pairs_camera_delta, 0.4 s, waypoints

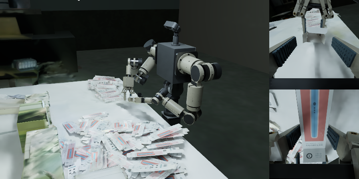R -56 79 2010, -3 100 -6, 80 6 60, 49. L -14 79 1944, -51 0 86, 86 2 51, 70. Camera 861, 0 -94 -34

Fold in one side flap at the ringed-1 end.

R: position x=+2 y=-1 z=-4 rotation rx=+0.4 ry=+5.8 rz=+1.0 grip=-15 | L: position x=-4 y=+0 z=-3 rotation rx=-1.1 ry=-1.1 rz=+3.0 grip=+5
